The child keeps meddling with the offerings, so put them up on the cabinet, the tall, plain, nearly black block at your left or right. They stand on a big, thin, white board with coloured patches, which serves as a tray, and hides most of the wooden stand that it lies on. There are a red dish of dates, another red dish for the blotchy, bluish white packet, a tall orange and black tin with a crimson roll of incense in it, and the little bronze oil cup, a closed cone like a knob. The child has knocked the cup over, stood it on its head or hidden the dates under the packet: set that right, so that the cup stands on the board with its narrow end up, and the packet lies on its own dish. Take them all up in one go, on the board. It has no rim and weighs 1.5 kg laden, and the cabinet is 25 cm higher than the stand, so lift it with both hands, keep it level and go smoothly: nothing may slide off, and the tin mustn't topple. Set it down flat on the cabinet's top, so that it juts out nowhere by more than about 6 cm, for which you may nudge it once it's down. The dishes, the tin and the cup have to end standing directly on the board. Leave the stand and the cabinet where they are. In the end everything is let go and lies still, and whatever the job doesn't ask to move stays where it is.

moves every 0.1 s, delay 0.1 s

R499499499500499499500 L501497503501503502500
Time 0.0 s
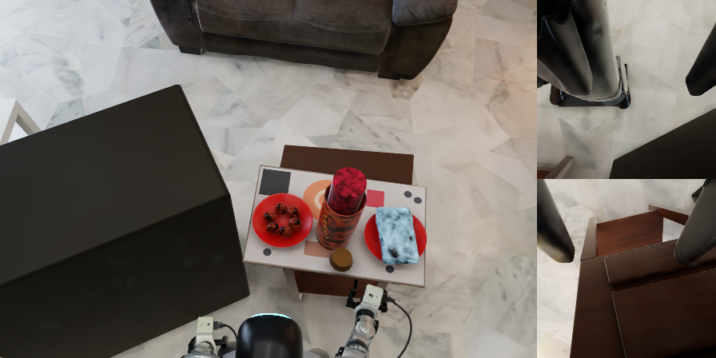C562 R571850346527545585595503469078e545794283 L449879313500590543600498502078e456795282

R499498498501498498500 L501495507502506503500
R498496497501497496500 L503491513504510505500e501502483
R497495497501496495500 L503490514504513506500
R497495497501495495500 L503488517506513506500
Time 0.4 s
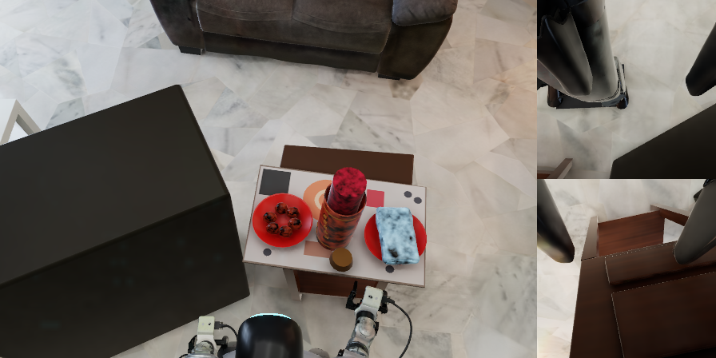C562 R571849345526544586596501471078e545794282 L449878313500590543600501497078e456796277

R497494499502495496500 L504487518506513507500
R497495497502495496500 L503485521508513507500
R498494497502496496500 L503485522508513507500
R498493497502496495500 L504484522508513507500
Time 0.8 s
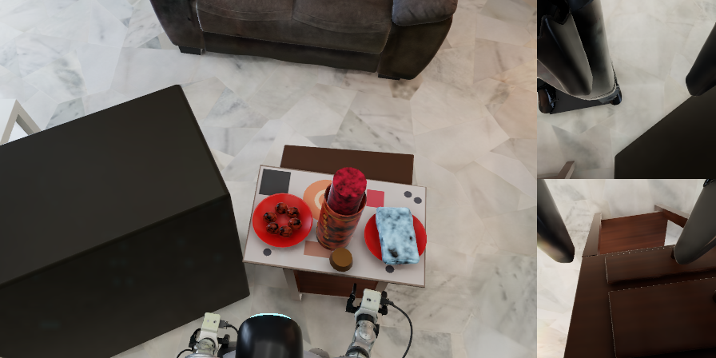C562 R570848344524542588597497475078e544795278 L450875317501589546598508483078e456796274

R498493497502495496500 L505484521508512508500
R497494497501495496500 L505483520509512508500
R497494496502495496500 L506482520509512509500
R497494496502495496500 L507482519509512509500
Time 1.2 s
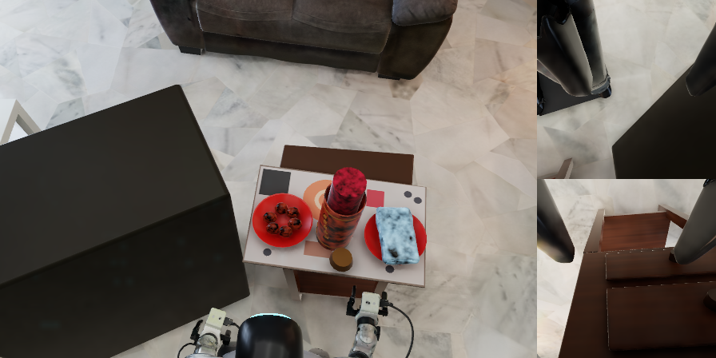C562 R570846342521539590598493481078e545795275 L452871321500586551594517472078e456796271

R497494495502495496500 L507481520510511509500
R499495497501497497500 L505486516508508506500
R499495497502497497500 L505485515508507506500
R498495496502496498500 L506484515508508507500
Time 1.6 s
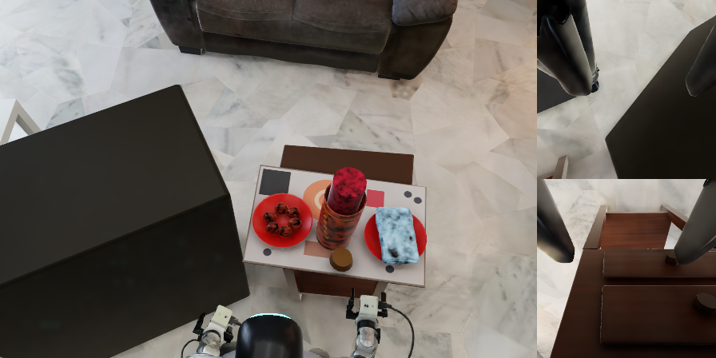C562 R568845341517537591598489485078e545795272 L454868324498583556589527464078e456796269

R498495493501495497500 L509481516509510509500
R499496494501497498500 L507484515508508506500
R498494496502496498500 L508484514508507506500
R497494494502496499500 L508483514509507507500
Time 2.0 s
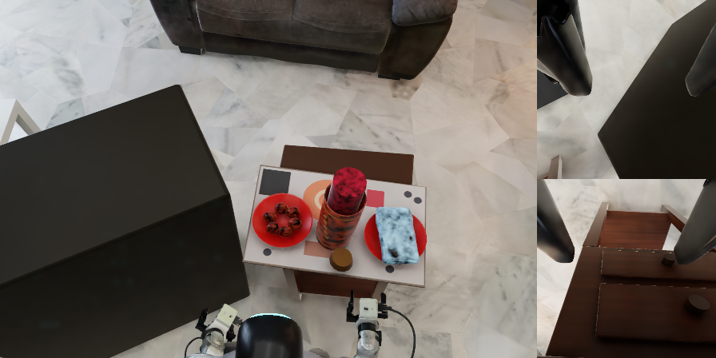C562 R567843340514535593599487490078e545795270 L455864326496579561583536458078e456796268

R497493492502495499500 L510480515510509509500
R499494495502497499500 L509484514508507506500
R499494495502497499500 L509483514508507506500
R499493493502497500500 L510482513509507507500
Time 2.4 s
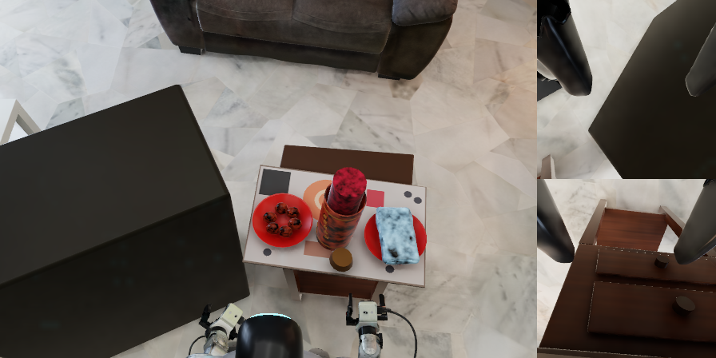C562 R566842338509533594599486496078e545795267 L457861328494575566577545455078e457796266

R498491491503496500500 L512479515511509508500
R499492495503497501500 L510483513509507506500
R499492495503497501500 L510483512509507506500
R499491493503497502500 L510482512510507507500
